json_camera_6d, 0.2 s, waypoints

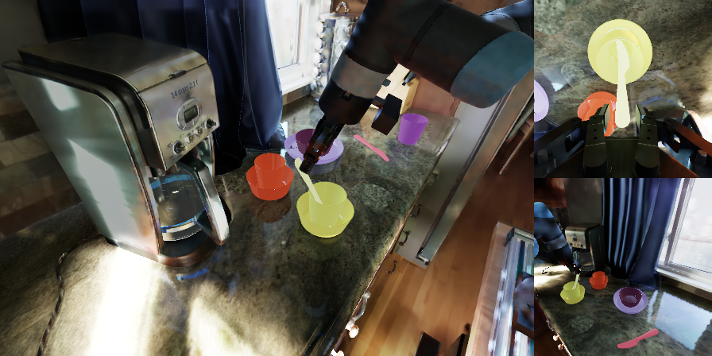R 85 -36 496, -30 67 68, -45 53 -72, 36. Camera 429, -1 -80 -60
{"arm": {"position": [0.085, -0.036, 0.496], "rotation": [0.843, 0.518, -0.145, -0.449, 0.529, -0.720], "gripper": 0.036}}

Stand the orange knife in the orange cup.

{"arm": {"position": [0.085, -0.048, 0.487], "rotation": [0.836, 0.529, -0.146, -0.458, 0.526, -0.716], "gripper": 0.036}}
